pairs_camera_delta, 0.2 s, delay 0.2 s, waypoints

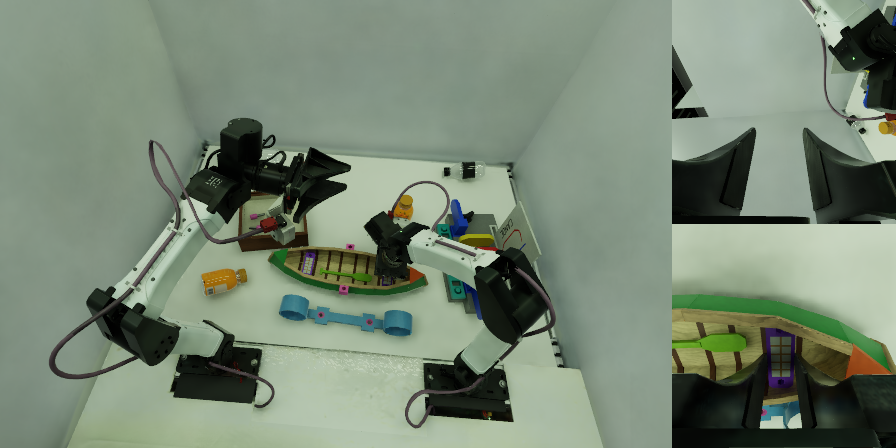R 146 139 986, 6 24 97, 99 14 -9, 28. L 9 -82 655, 97 23 -4, -10 55 83, 49. Camera 944, 2 -56 -83

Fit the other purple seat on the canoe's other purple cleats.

R: position x=-5 y=-1 z=+1 rotation rx=+0.1 ry=-1.7 rz=-0.6 grip=-28 | L: position x=+1 y=+0 z=+0 rotation rx=+0.0 ry=-0.5 rz=-0.1 grip=+1
